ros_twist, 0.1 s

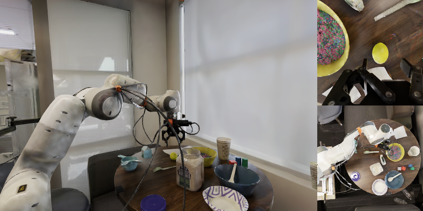R 650 240 87, 0 -1 -100, -88 48 -1, 74. Camera 162 -565 409, 44 90 -7, 90 -44 -2

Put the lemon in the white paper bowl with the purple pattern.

twist: {linear: {x: 0.000, y: 0.000, z: 0.000}, angular: {x: 0.00, y: 0.00, z: 0.00}}
gripper: {position: 0.074}
